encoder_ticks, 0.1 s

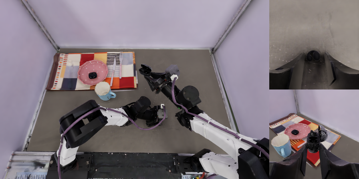R joints 28 76 34 51 -15 1, 352 -67 268, 71 69 14, 69 -72 0, 25. L joints -56 122 59 29 34 20, 214 -148 19, -6 -88 -46, -100 7 1, 43. Camera 12 -10 801, 45 1 -89, 1 -100 0
2366,2916,2436,2629,1872,2064,25,1416,3431,2724,2376,2430,2273,43

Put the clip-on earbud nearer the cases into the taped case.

2366,2916,2436,2629,1872,2064,10,1415,3432,2719,2395,2414,2261,44
